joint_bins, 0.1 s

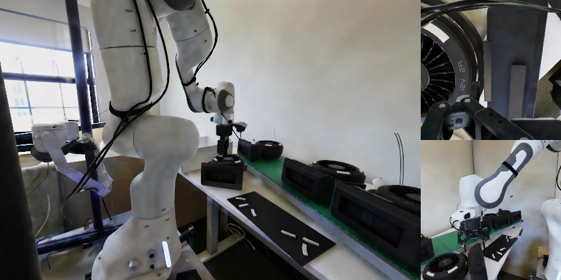R joints 41 -14 -11 -151 -3 138 -102, 361 207 135, 0 1 -100, -71 -70 0, 85. Camera -75 -438 381, 48 85 -20, 87 -49 1

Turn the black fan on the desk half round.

128 132 128 127 129 133 127 245
